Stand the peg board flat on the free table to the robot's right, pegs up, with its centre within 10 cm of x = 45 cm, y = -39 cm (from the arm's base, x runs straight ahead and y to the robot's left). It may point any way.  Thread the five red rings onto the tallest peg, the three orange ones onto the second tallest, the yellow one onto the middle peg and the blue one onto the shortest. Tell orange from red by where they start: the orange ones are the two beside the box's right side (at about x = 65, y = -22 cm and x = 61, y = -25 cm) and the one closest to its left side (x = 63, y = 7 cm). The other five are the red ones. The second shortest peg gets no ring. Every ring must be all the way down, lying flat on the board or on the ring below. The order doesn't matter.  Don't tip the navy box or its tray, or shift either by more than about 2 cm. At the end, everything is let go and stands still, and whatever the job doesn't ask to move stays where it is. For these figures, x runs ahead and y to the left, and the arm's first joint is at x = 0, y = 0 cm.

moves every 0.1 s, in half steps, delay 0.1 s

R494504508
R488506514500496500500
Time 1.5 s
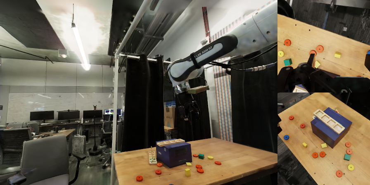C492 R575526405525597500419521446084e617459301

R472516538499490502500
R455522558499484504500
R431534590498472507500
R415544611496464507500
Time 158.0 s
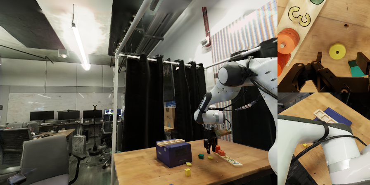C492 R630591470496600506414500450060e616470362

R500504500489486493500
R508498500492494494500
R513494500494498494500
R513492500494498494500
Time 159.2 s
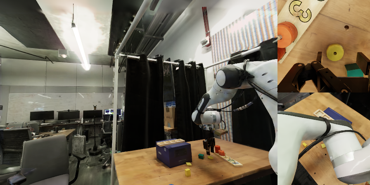C492 R630592470499600501418500442060e615472364

hold
hold
hold
hold
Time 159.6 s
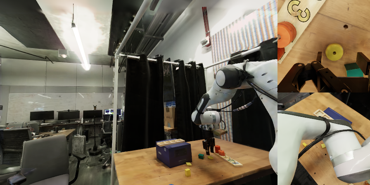C492 R629592470499600501418500443060e615472365

hold
R501508502
R502516506
R501526510
R502534514
R503536518
R502536520
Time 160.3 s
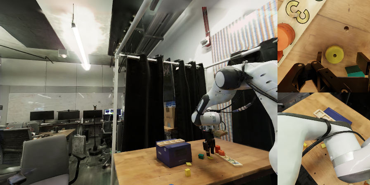C492 R630595470499600499418499443060e615473366

R502530520
R501526518
R501518516
R500512515
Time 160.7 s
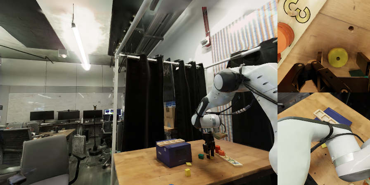C492 R630599471500600499418499443060e615475369

R500508513
R499506511
R498504507
R499502502
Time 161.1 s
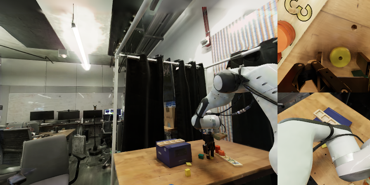C492 R630600472500600500418500443060e615476369

R498500501502500501460
R498500499501500502460
R497500497501500502460
R497500497501500502460
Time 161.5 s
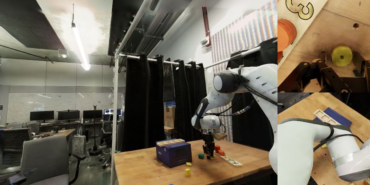C492 R630600473500600501418501443043e615476370

R496502495501498502461
R496502495501498502464
R496502495501498502464
R498502494501498502464
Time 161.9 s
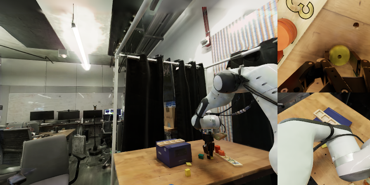C492 R630600473500600501418501443036e615476370

R498502494
R498502494
R498502494
R498502494
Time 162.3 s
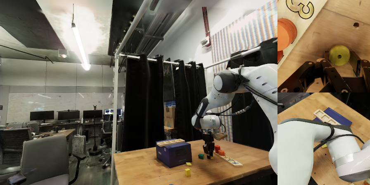C492 R630600473500600501418500443036e615476370

R497494490498502501490
R496486487
R495462476498512501490
R496438466498520501490
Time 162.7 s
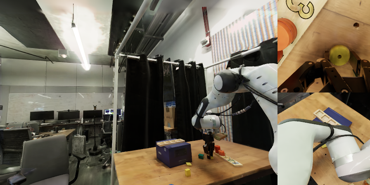C492 R630600473499600502418501443036e615475369

R508410456498536499490
R520388450498548499490
R553388448498558499490
R581398450497562497490
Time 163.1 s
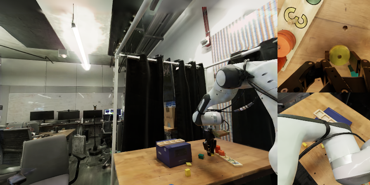C492 R631592469499600502410500456036e616472363

R600424457495558497490
R605446468495552497490
R592480479495540497490
R574502488496532499490
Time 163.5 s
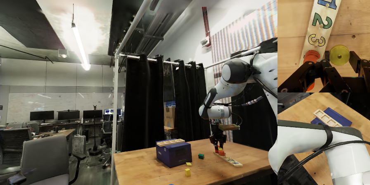C492 R645582464499600503402500480036e618468357

R543518497496520499490
R523528506496514499490
R512526513497510497490
R510520520499508496490
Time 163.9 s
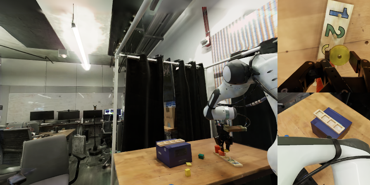C492 R652586462499600502401499487036e619468358

R510508520499508496490
R508498519499508498490
R508490519499508498490
R508486519499506498490
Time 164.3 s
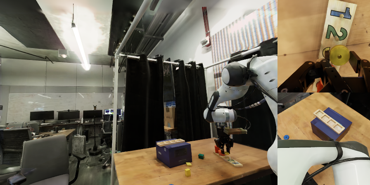C492 R652589462499600501401499488036e620470360

R508486519499506498490
R508486519499506498490
R507488515499506498490
R507494508
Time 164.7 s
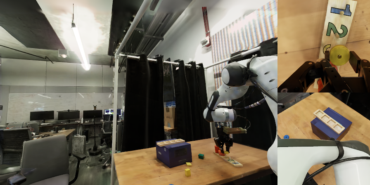C492 R653588463499600502401499489036e620470360

hold
hold
hold
hold
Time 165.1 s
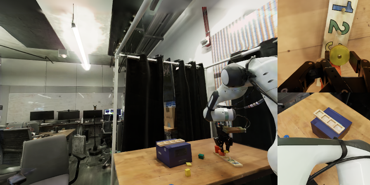C492 R653587464500600501400500491036e620470361

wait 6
R500498500
R503498503
R504500505
R504500507
R504502505
R504504505
R504504505
R504506505
R504506505
R504506505
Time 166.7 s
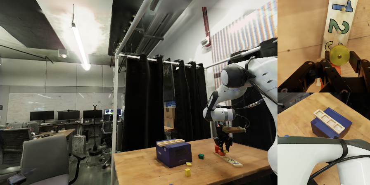C492 R653587465500600501400500491036e619471362

R503506503
R503504503
hold
R502502501
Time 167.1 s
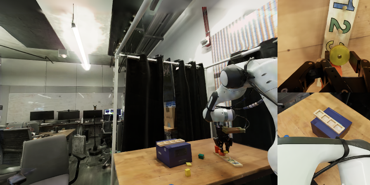C492 R654588465500600501400500491036e619471363

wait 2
R498502501
hold
R498504501
R499504502
R499504502
R499504502
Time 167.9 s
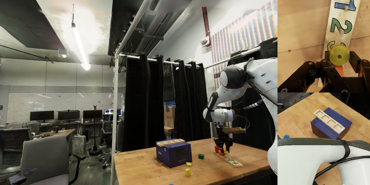C492 R654589465500600501400500491036e620471363

R499504502
R499502504
R499502504
R499502504
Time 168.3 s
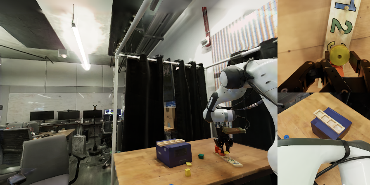C492 R654589465500600500400500491036e620472363

R497506503
R499510502
R499514502
R499516502
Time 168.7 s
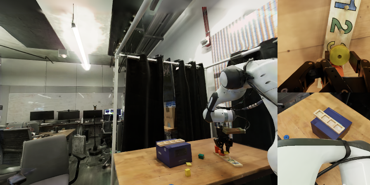C492 R654590466500600500400500491036e620472364

R499516502
R499516502
R499516502
R501516502
R500516500
R500508500
R499496498
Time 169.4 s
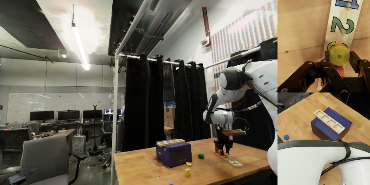C492 R654593466500600501400500491036e620473365

R499488498
R499486498
R499486496
R499486496
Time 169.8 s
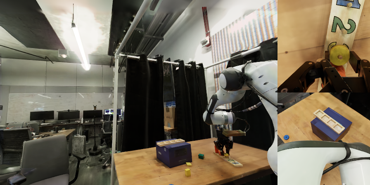C492 R654593466500600501400500491036e620473365

R499490496
R498494494
R498498492
R498502492
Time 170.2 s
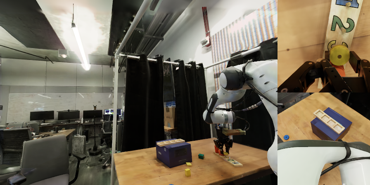C492 R654591467500600502400500491036e620473365

R497502490
R498502492
R498502492
R499500496
hold
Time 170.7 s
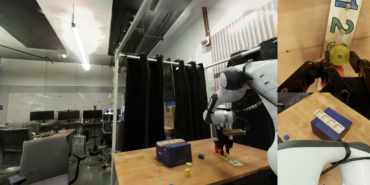C492 R654592466500600501400500491036e620473365

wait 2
R500506500
R500512500
R500520500
R501526502
R502526506
R503526510
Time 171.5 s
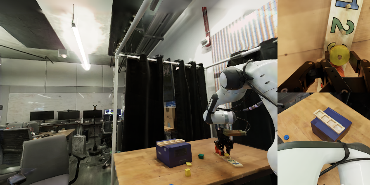C492 R654593465499600500400499491036e620472364

R504524513503500497517
R505520515503500497517
R505518517503500497517
R506516519503500497511
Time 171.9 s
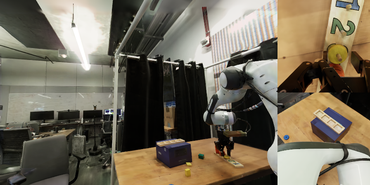C492 R653594464499600499400499491051e620473364

R506516519
R506516519
R505516517
R505512515
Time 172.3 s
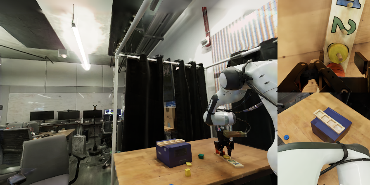C492 R654595465500600500400500491053e620473365

R503506511
R503500510
R502496508
R501494504
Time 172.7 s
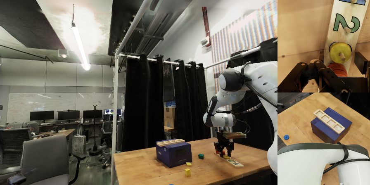C492 R654597466500600501400500490053e620474366

R500486500
R499476498
R498448494
R499422490
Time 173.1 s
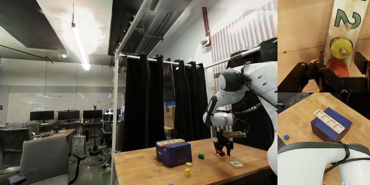C492 R654595467501600502400501490053e620474366

R490404482496502501507
R485394471496502501507
R457414448496502499505
R429436430
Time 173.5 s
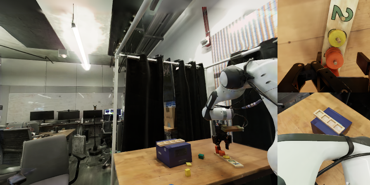C492 R653584469499600503401500490061e619471362

R389468402495506497500
R359490380496506499500
R342500364498506499500
R338500359499508498500
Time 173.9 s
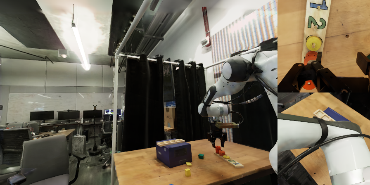C492 R638579461499600500400499491061e616466353

R340500356501508498500
R343498355503508497500
R348498358503508497500
R351500359503508497500
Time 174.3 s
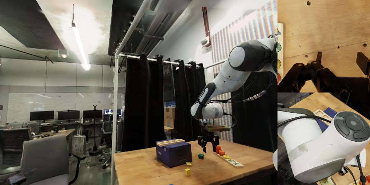C492 R612581445499600499400499493061e612461340

R354500362505510496500
R355502366505510496500
R358502368505510496500
R359502371505510496500
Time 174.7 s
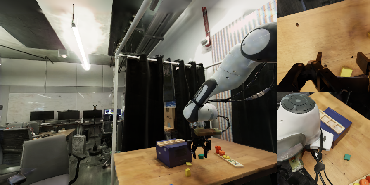C492 R587582428499600499400499496061e610458328

R359502373504510499500
R360504375504510501500
R364504380504510501500
R370506387504510501500
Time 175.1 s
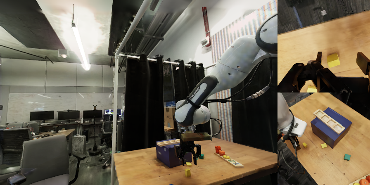C492 R563583412500600500400500499061e608458320

R386516405502510499500
R398526424502510499500
R427542457502510499500
R447556483500508500500
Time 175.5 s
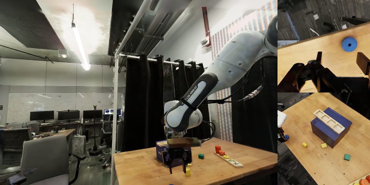C492 R544584399501600501400501501061e606458318

R471556500498506501500
R485548511
R493530511
R498516509
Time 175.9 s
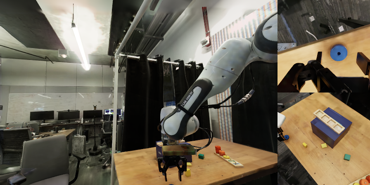C492 R538592397499600500400499502061e602458324

R504506507
R508502506
R509500503503504497500
R509500503503504497500
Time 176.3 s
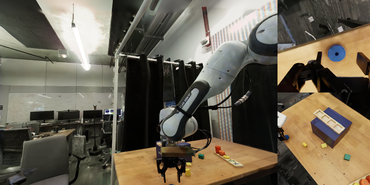C492 R537592398499600500400499503061e601459326

R509502502
R506502500
R506502498
R504502499
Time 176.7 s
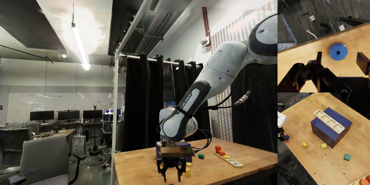C492 R538592398500600501400500504061e601459326

R503502497
R503502497
R503500497
hold
hold
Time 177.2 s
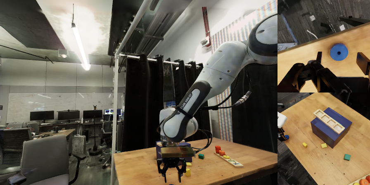C492 R538593398500600501400500504061e601459326

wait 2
R499506502
R497514503
R495524506
R494534506
R490538509
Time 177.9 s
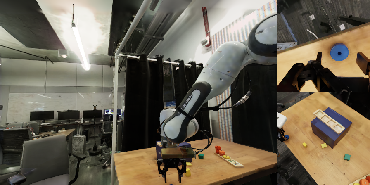C492 R538594399500600502400500504061e601459327

R490540509
R490536507
R490532507
R490524507
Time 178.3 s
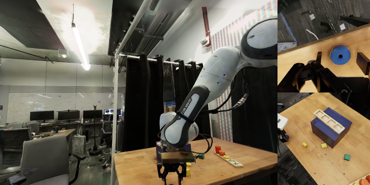C492 R538598399500600502400500504061e600460331

R492516507
R492510507
R492506507
R492504507
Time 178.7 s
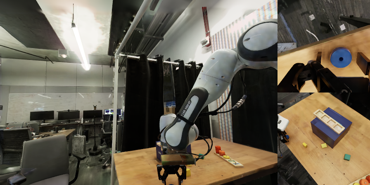C492 R538600399500600502400500504061e599460333

R494504506
R494504506498500499460
R495502504498500499460
R497502503498500499460
R498500501498500499460
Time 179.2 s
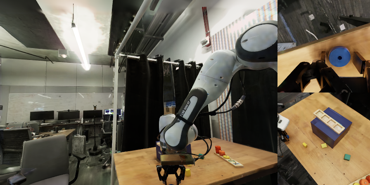C492 R537600400500600502400500504039e598460334

R503498495498500499461
R504498493498500499463
R504498493498500499463
R504498493498500499463
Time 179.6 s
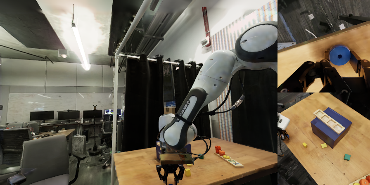C492 R536600400500600502400500504037e598460334

R504498493
R504498493
R504498493
R504498493
R507490489
R509480487
R517452480
R525424474
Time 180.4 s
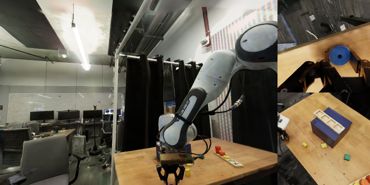C492 R537600400501600500400501505037e599460333

R550404479
R575394486
R619410508505496503490
R654430526505496503490
